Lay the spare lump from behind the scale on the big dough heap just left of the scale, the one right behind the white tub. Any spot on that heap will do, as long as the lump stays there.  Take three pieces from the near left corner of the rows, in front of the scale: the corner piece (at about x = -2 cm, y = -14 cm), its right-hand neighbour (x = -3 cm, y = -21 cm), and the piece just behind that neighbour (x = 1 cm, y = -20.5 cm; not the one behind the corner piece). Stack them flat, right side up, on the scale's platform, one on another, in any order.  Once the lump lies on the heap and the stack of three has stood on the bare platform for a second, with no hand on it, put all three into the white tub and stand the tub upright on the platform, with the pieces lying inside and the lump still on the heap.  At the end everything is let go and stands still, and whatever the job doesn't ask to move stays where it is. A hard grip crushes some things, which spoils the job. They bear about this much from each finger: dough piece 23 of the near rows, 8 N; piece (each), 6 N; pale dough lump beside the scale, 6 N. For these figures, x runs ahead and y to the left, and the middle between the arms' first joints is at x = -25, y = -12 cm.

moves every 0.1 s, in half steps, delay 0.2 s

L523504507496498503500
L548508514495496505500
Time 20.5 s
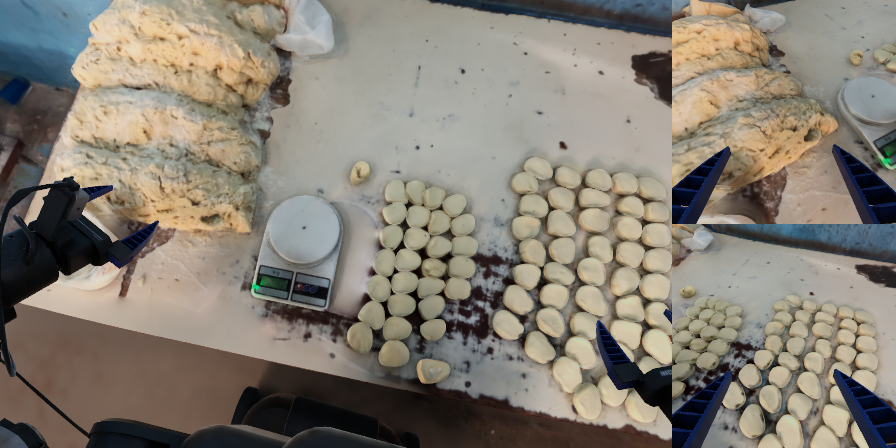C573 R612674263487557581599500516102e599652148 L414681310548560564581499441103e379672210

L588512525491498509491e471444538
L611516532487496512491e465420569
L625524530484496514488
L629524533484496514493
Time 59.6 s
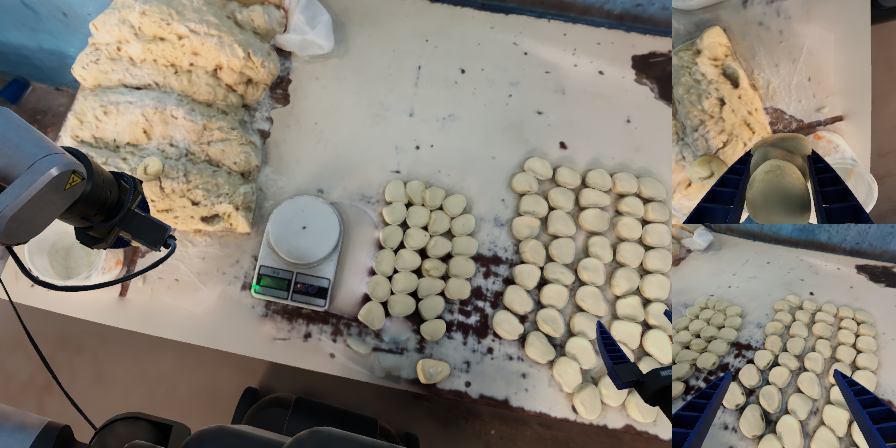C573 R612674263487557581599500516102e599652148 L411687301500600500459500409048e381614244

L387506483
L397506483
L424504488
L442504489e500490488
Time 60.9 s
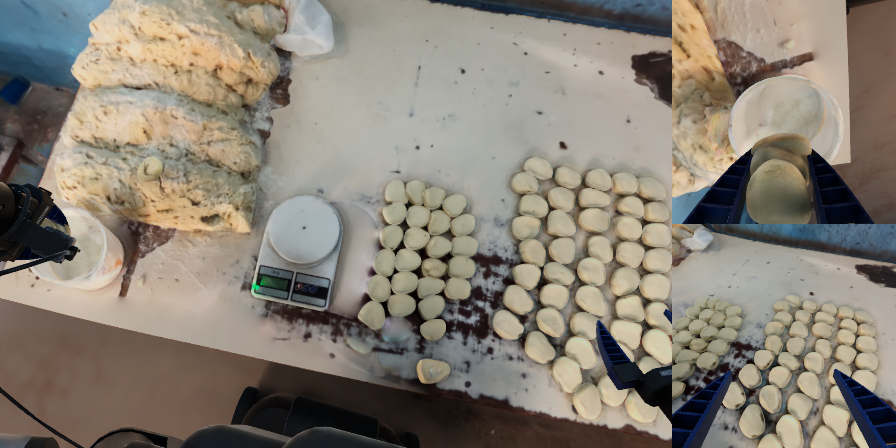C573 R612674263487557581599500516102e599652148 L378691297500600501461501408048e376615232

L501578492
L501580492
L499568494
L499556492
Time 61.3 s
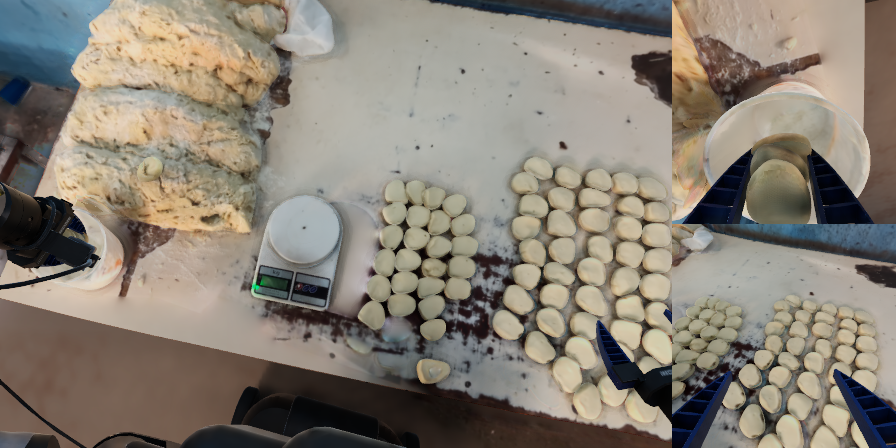C573 R612674263487557581599500516102e599652148 L378705298500600501461501408048e377616234

L499544494
L497538494
L497524496498500500514
L497510496498500500508
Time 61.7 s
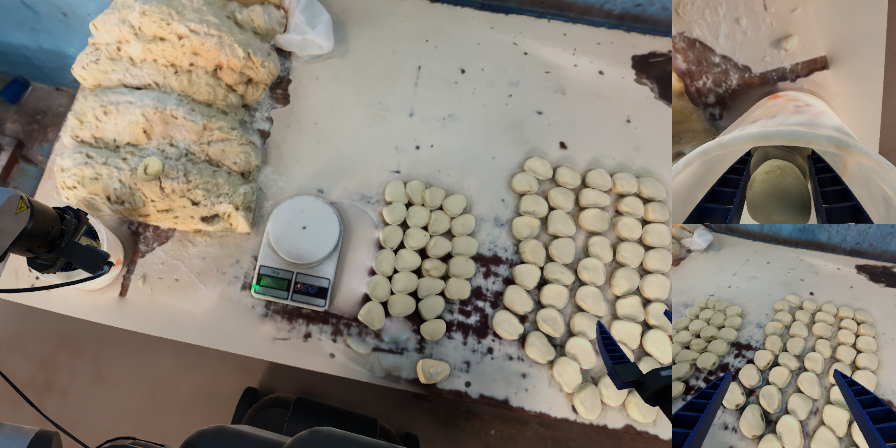C573 R612674263487557581599500516102e599652148 L379715297500600500461500408048e377617237

hold
hold
hold
hold
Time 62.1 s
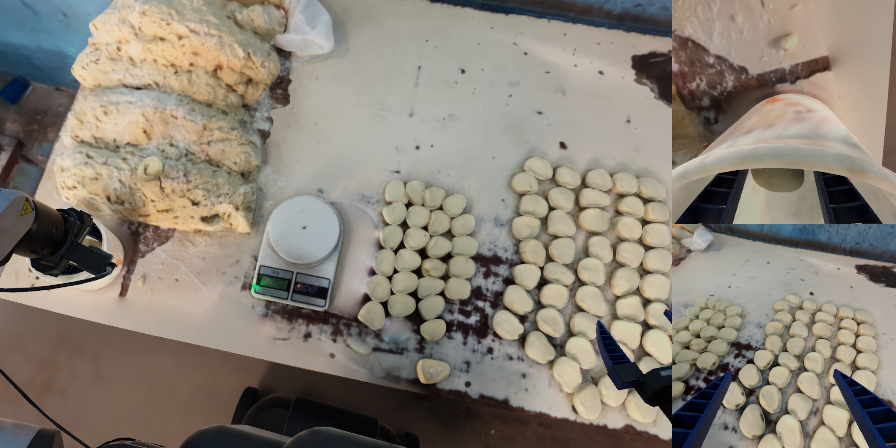C573 R612674263487557581599500516102e599652148 L378717297500600500461500408057e377618238

hold
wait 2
L500478500
L500454500
L501422504
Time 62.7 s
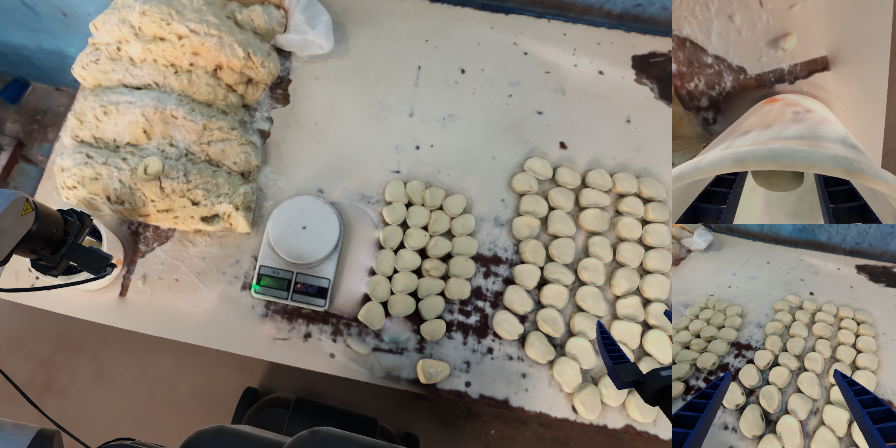C573 R612674263487557581599500516102e599652148 L378717296500600499461499408057e377617238

L503406506
L502400502
L497400496
L483430464
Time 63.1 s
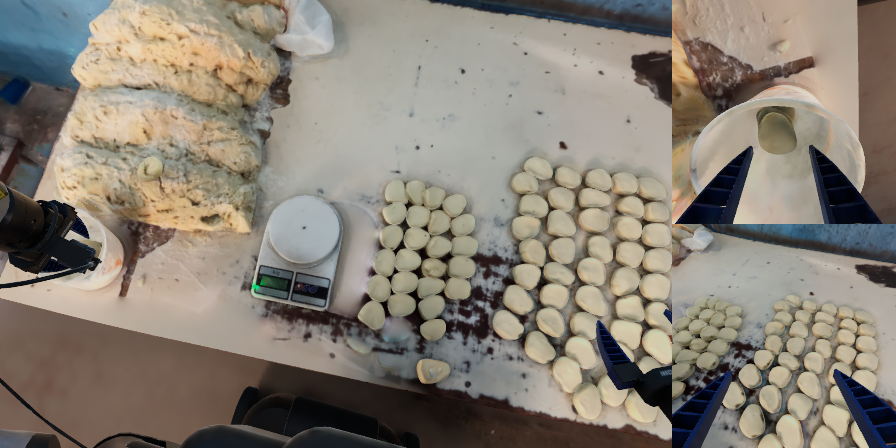C573 R612674263487557581599500516102e599652148 L378702296500600498461498408057e376616233

L470458437e496470426
L468486430e503466429
L472498439
L487504463
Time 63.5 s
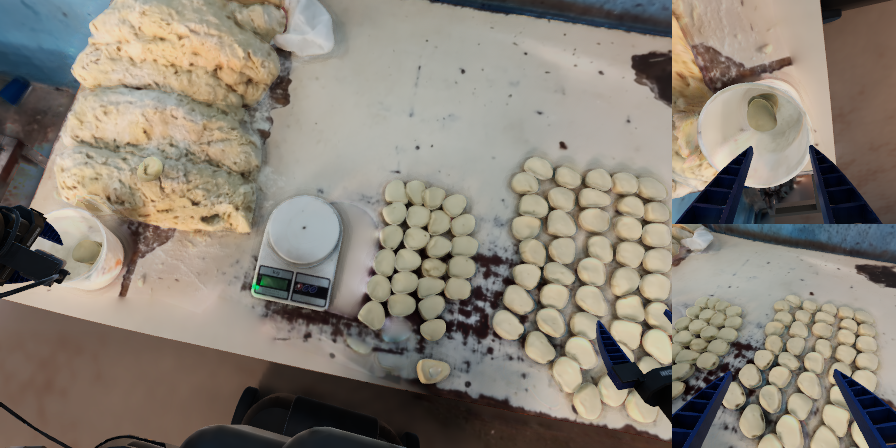C573 R612674263487557581599500516102e599652148 L374690287501600500460500408057e375613224

L494500487
hold
hold
hold
